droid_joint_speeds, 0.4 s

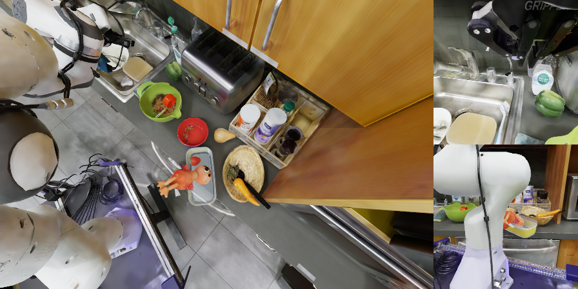R joints 22 17 36 -115 -65 151 79, 414 578 239, 56 31 -77, 47 -88 -1, 14. Camera 365 -107 806, 17 23 -96, 83 -56 1

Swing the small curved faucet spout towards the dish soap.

[0.28, 0.29, -0.12, 0.43, -0.35, -0.07, 0.14, 0.94]
